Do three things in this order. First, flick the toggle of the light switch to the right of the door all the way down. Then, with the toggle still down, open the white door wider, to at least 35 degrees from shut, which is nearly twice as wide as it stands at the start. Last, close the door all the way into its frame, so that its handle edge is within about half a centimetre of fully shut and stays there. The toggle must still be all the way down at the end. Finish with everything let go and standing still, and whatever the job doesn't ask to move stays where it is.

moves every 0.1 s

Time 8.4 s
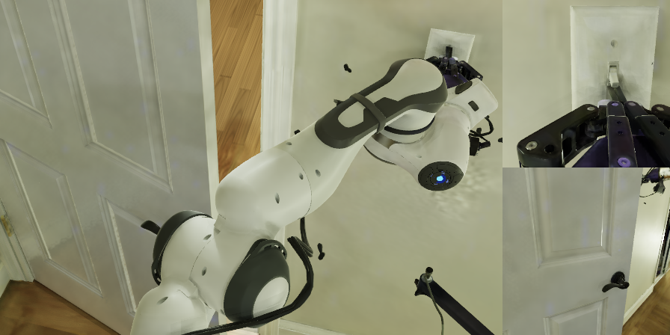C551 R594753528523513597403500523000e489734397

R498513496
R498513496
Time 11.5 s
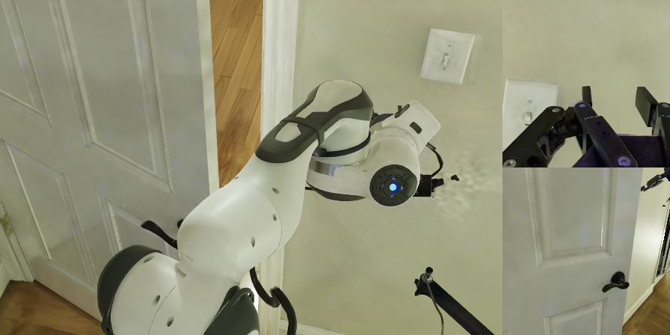C551 R562770504513548587401510509048e476717368

R471513472487500500500
R469516471483500499500
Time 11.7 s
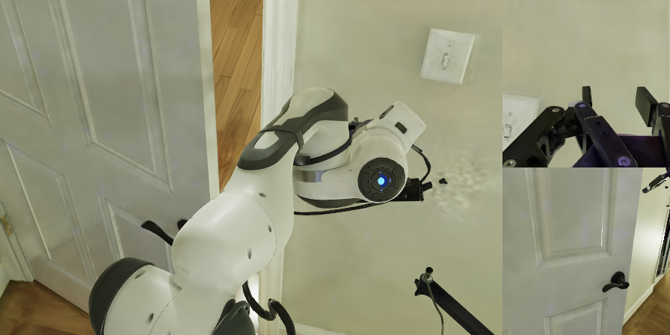C551 R555774501510556582401511504048e475715363

R478509478488501499500
R467513473483499497500
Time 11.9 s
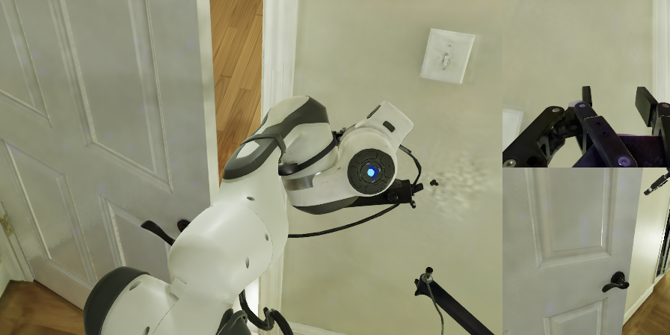C551 R550777498509564577401513500048e474715359

R457517468479497494500
R446523462476494492500
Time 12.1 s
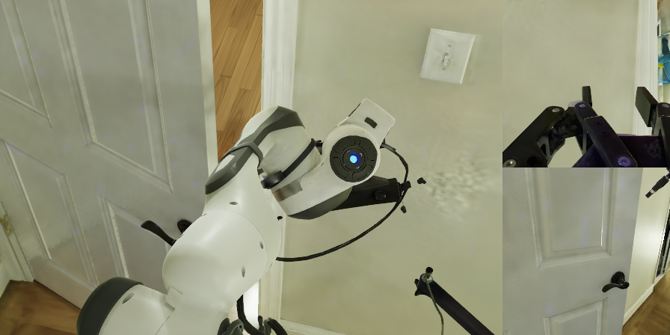C551 R542782494508573568402517494048e473714355

R439525458476491490500
R439526456478490488500
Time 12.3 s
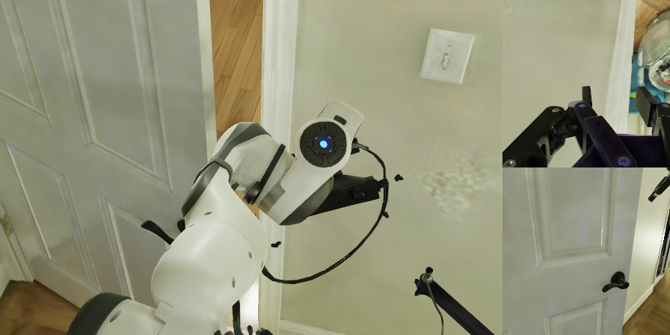C551 R530787489508581557404521483048e470714350

R440526455480489486500
R441526457483487485500
